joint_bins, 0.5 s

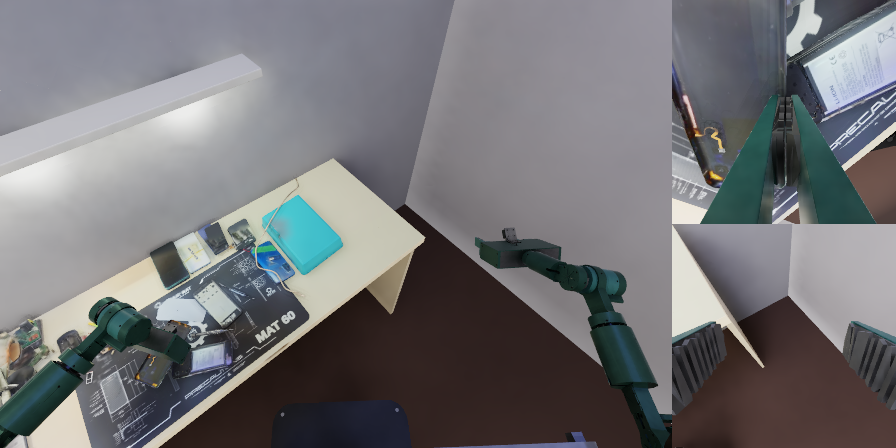R joints -103 79 115 -98 25 43 -13, 551 -453 160, 74 1 -67, 3 -100 1, 80. L joints 86 81 -75 -85 -11 86 -11, 301 427 59, 0 0 -100, -31 -95 0, 2. Torso joints 99. Base. Camera 60 1 922, 60 -1 -80, -3 -100 -1

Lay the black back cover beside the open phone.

128 128 128 128 128 128 128 255 154 115 184 95 130 123 203 2 128 128 128 128
